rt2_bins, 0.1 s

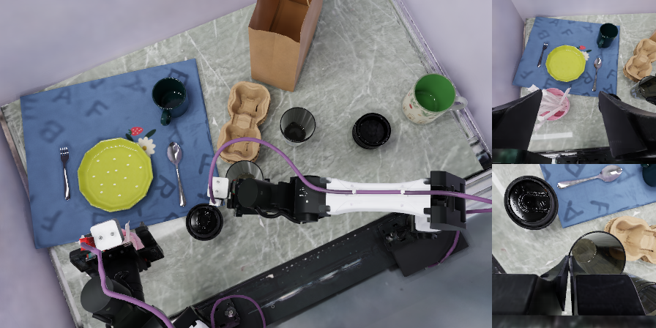R 232 83 164, 41 53 -74, 87 -48 14, 4. L 235 332 355, 91 -7 -42, -7 -100 0, 86. Camera 66 139 1309, 20 -8 -98, -42 -91 -1

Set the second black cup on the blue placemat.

0 128 128 120 128 128 128 251 128 127 129 128 128 127 1
